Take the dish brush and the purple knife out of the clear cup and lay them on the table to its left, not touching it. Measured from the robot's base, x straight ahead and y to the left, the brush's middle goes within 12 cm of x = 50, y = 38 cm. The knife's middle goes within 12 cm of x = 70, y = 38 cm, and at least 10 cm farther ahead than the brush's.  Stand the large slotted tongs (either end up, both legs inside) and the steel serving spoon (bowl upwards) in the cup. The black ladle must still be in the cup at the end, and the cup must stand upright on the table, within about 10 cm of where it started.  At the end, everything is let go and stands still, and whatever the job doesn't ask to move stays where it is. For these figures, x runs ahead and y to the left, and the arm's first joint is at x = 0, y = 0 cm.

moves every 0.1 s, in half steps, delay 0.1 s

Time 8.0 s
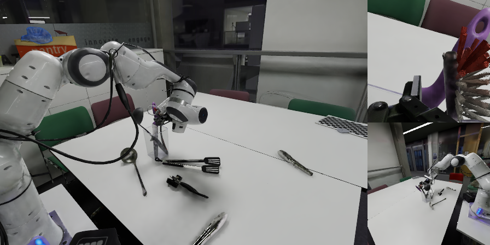C525 R460607508435526572564468570081e424522401

R499492496
R501494496
R501498496
hold
hold
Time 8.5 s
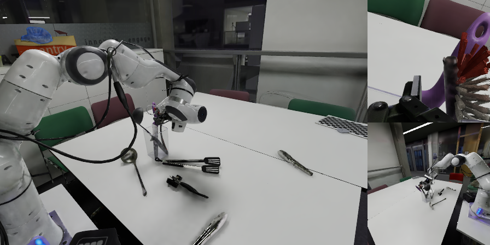C525 R460606508436526572564466569081e423521401

hold
hold
hold
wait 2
R500500502500500500460
R500500502500500500460
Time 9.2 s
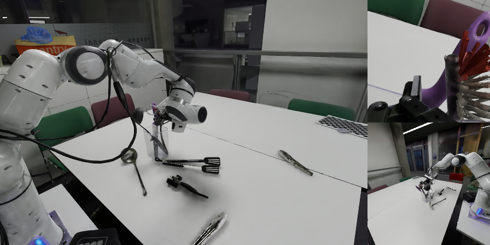C525 R460606507436526572564466569077e423521401

R500500502500500500460
R500500502500500500460
R500500502500500500460
R500500502500500500460
R500500502500500500460
